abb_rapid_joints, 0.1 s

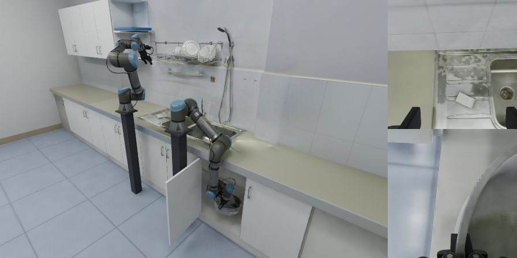R joints 10 39 53 -166 -85 -178, 215 -679 147, 5 32 -95, 99 10 9, 7. L joints -46 -55 -109 -85 72 41, 380 439 1341, 48 0 -88, -1 -100 0, 87. Camera -1088 -1492 1600, 69 61 -39, 66 -75 0
T_ROB_R: MoveAbsJ [9.8,38.9,53.1,-165.5,-84.7,-177.5], vmax, fine, tool0;
T_ROB_R: g_MoveTo 7.4;
T_ROB_L: MoveAbsJ [-45.8,-55.0,-109.2,-85.1,71.8,41.1], vmax, fine, tool0;
T_ROB_L: g_MoveTo 87.1;

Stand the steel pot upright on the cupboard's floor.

T_ROB_R: MoveAbsJ [10.0,39.5,52.1,-165.1,-84.6,-177.4], vmax, fine, tool0;
T_ROB_R: g_MoveTo 0.2;
T_ROB_L: g_MoveTo 87.2;
